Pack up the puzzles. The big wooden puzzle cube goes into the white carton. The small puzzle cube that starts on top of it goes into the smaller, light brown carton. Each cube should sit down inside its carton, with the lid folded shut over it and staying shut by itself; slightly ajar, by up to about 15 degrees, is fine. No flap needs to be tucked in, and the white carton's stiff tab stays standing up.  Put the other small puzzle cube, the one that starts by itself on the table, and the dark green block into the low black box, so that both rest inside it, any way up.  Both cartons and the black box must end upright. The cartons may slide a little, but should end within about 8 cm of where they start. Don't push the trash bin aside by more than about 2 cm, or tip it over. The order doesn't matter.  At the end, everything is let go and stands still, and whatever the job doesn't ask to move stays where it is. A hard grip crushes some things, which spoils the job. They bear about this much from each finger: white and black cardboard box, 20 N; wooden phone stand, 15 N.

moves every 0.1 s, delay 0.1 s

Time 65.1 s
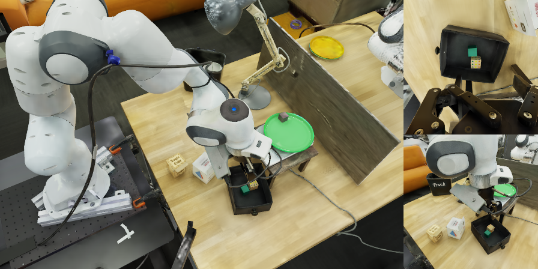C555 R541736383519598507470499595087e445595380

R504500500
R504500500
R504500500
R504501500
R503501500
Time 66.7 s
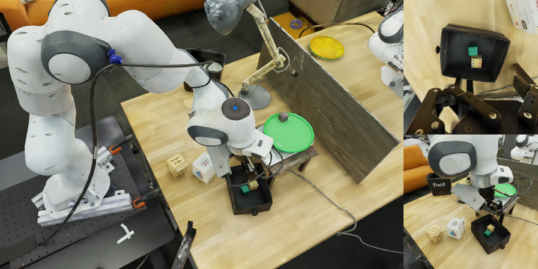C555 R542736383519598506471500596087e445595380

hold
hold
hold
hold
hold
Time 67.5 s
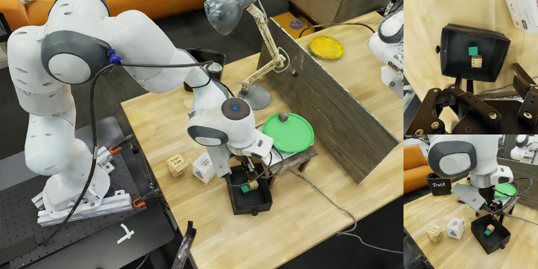C555 R542736383520598506471500596087e445595380

done
